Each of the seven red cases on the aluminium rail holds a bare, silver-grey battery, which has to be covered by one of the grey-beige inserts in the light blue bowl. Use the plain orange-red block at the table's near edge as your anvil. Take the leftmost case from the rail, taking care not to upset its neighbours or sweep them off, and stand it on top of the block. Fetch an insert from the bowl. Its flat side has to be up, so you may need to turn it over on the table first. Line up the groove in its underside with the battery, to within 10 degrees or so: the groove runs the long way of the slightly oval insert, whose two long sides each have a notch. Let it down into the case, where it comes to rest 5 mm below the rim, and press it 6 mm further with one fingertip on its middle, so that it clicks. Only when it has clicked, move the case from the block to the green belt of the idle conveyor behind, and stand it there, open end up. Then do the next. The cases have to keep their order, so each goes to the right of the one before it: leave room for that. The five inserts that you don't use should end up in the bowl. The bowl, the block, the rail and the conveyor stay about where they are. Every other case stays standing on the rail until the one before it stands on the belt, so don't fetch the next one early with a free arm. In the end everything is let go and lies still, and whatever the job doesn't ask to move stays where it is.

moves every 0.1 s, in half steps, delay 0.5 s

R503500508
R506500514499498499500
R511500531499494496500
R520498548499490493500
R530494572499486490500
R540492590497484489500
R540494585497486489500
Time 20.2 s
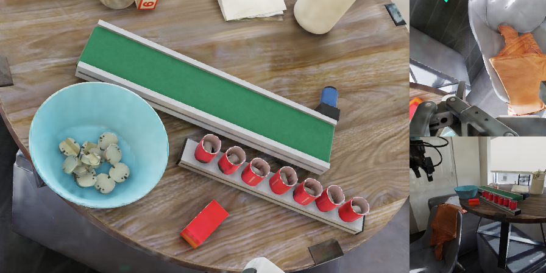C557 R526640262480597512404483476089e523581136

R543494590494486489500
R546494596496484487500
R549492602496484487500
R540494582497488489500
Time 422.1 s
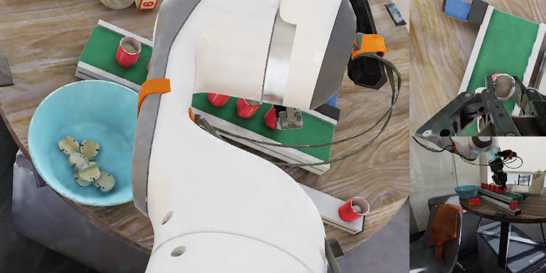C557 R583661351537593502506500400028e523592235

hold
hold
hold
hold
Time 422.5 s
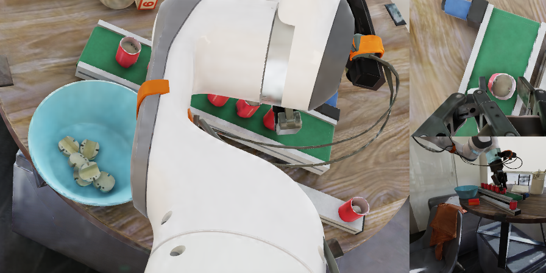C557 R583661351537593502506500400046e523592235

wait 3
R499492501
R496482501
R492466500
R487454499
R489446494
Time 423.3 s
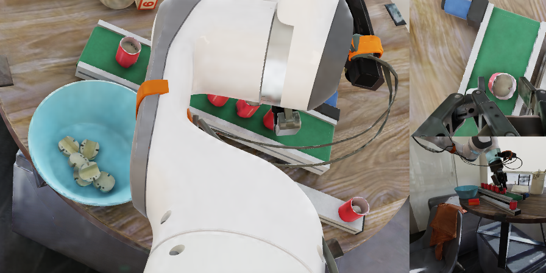C557 R583661351537593502506499400046e523593236

R490444490501502501500
R504448479501506507500
R515454470501512513500
R535462453504518521508
R551468443507522530508
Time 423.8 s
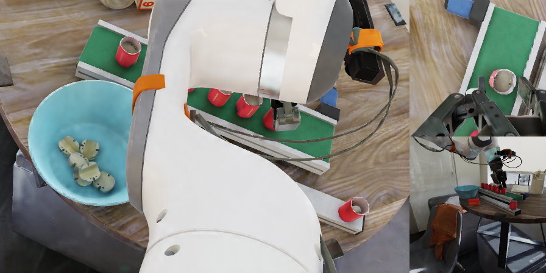C557 R581658352537593502506499400046e523592235

R542478452506518525506
R545482449506518525500
R544488447504518527500
R539490449506516525500
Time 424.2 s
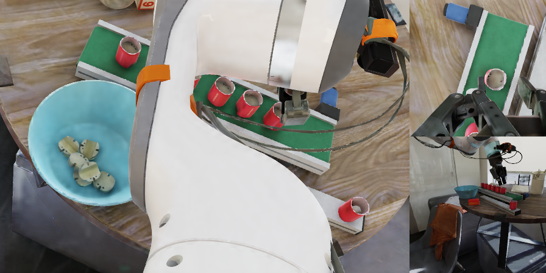C557 R583651349535594501502500400048e524591234

R548494443504518527500
R553496440504518527500
R544496447504516524500
R544500450504516524500
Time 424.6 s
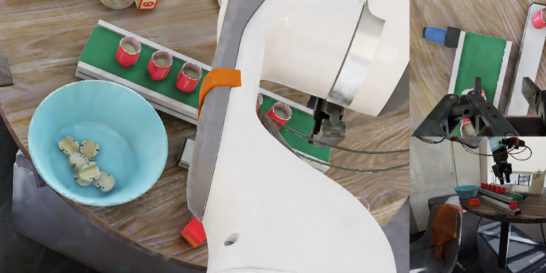C557 R592650341524597499492502400055e528590231

R542504452503516523500
R527500467504512518500
R528504472504510516500
R525508477503508514500
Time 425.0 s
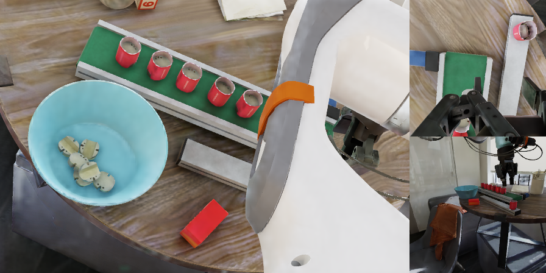C557 R601650332514599499482501402055e533590229

R517508483501506513500
R518512484503504511500
R517514489503504508500
R514512491503504508500
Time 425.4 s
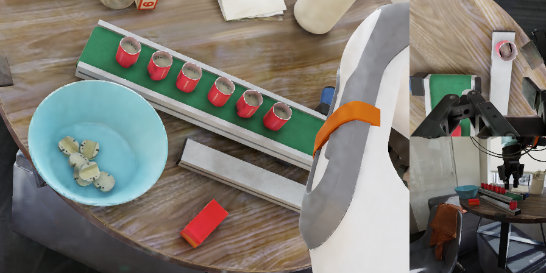C557 R608652326506600498475500403055e537590228

R510514493504502507500
R507514496504502507500
R506514497504502507500
R504516499506502506500
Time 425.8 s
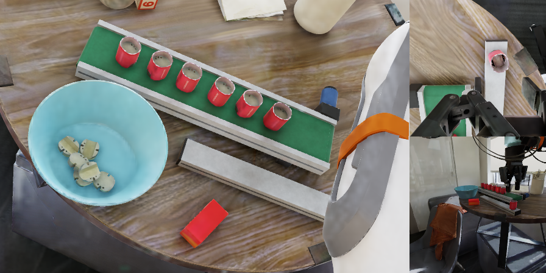C557 R611653322503600498473499404055e539590227

R503518500504500504500
R501518501504500504500
R501518504506500503500
R500512506507500504500
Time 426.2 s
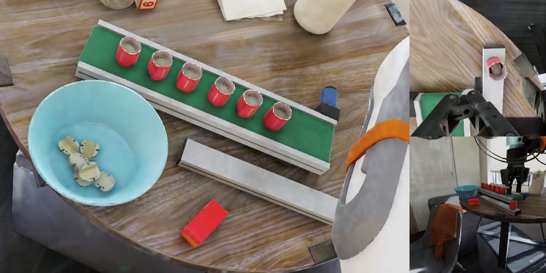C557 R613655321502600497472498404055e540591227

R500508506507502504500
R500504506507502504500
R500502506506502503500
R500502506506502503500
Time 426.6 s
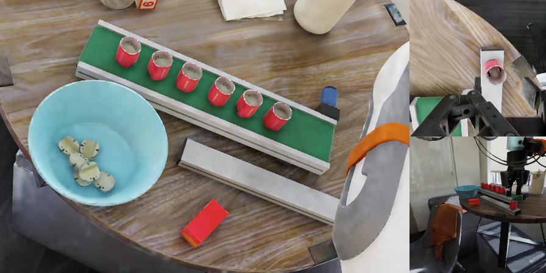C557 R613658320501600496472497404055e540591227

R500502506506502503500
R501502504506502503500
hold
hold
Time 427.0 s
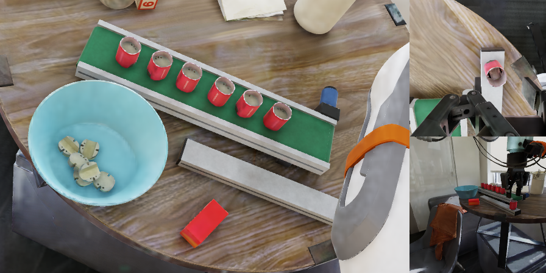C557 R613659320501600496472497404055e540591227

hold
R497496500
R496496499
R496496499
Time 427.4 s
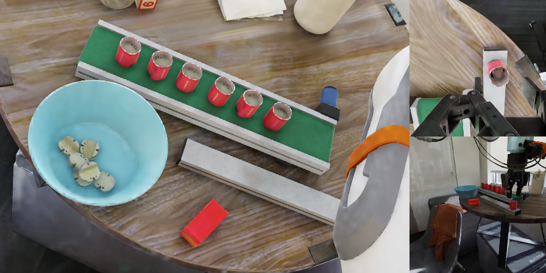C557 R613659321500600499471499404055e540591227

R496496499
R496496499
R496498499
hold
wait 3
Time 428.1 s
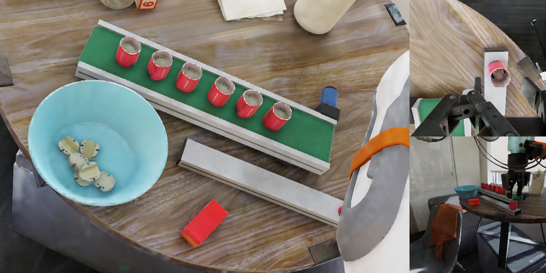C557 R614659321500600499471499404055e540591227

hold
hold
hold
R501506499
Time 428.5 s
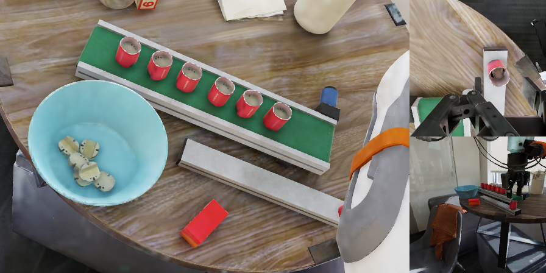C557 R613659321499600499471499404055e540591227

R503512497
R503522497
R503528497
R503524497
R501522499
R500518500
R500514500
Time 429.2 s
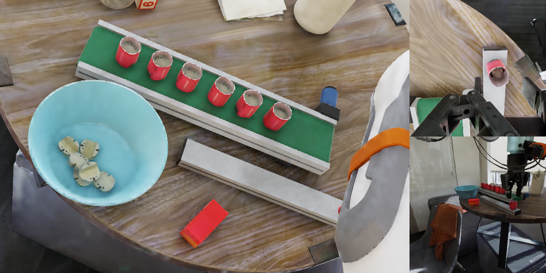C557 R613660321499600499471499404055e540590227

R500514500
R501514501
R501514501
R501512501
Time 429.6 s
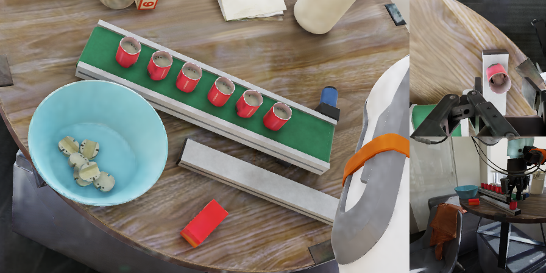C557 R613664320499600499471499404055e540590227

R501508501
R500506503
hold
hold
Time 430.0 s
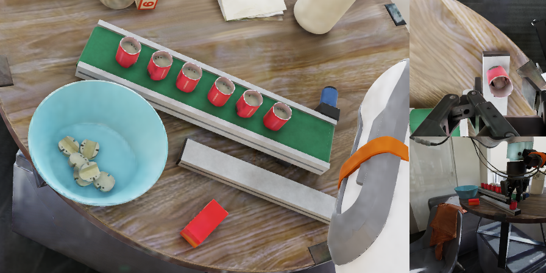C557 R613666320499600499471499404055e540590227

hold
hold
hold
hold
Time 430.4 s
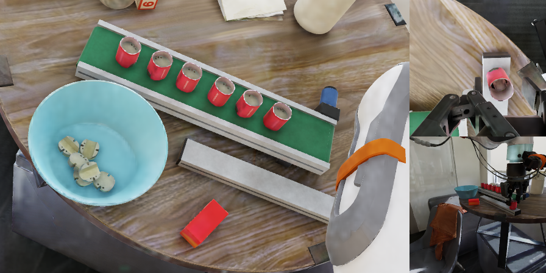C557 R613667320499600499471499404055e540590227

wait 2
R501500499500500500460
R501500499500500500460
R501500499500500500460
R501500499500500500460
R501500499500500500468
R501500499500500500472
R501500499500500500472
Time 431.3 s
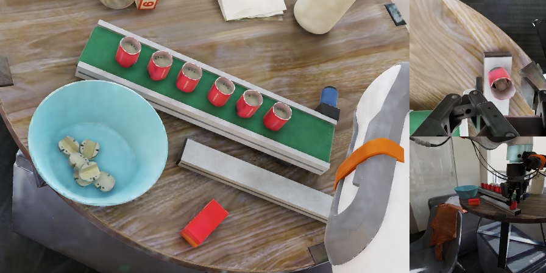C557 R613667320499600499471499404042e540590227

R501500499500500500472
hold
hold
hold
